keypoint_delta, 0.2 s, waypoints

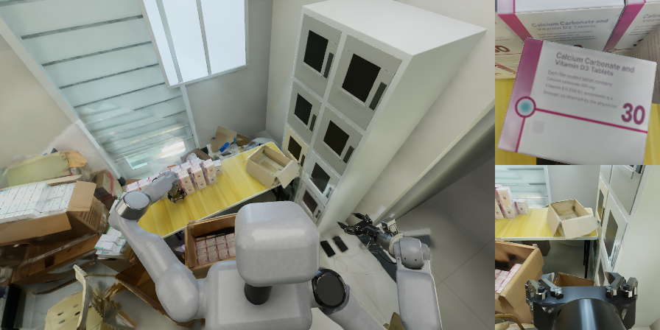R 432 948 453, -37 60 71, 88 0 47, 88. L -444 1191 695, -9 98 18, 90 0 43, 41. Camera 1212, -1 77 63, 100 2 0

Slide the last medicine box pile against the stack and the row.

L496498514493499500503499500
